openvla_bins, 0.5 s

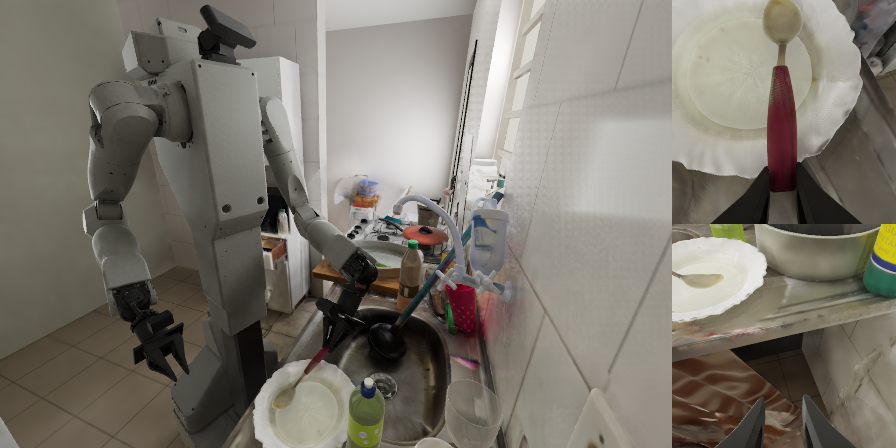R -341 325 591, 72 61 -32, -58 28 -76, 23. L -18 309 682, -44 87 -23, -76 -22 61, 16. Base. Head 24 58. Camera 601, 0 -94 -34

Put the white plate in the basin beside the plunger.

131 128 133 119 120 133 67 146 79 138 117 123 120 0 128 128 128 128 128
